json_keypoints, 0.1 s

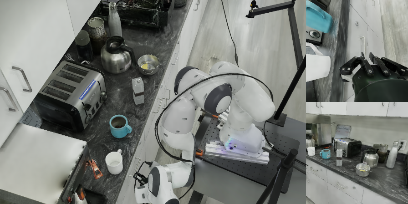R 336 372 -96, 65 -43 -63, -73 -12 -67, 28. Camera -20 952 1315, 27 -56 -78, -90 -44 0
{"arm": {"points": [258.0, 423.5, -20.8, 353.8, 374.9, -79.6, 318.6, 369.1, -112.2]}}

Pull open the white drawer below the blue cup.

{"arm": {"points": [258.5, 425.5, -25.6, 353.9, 376.8, -84.9, 318.6, 370.9, -117.2]}}
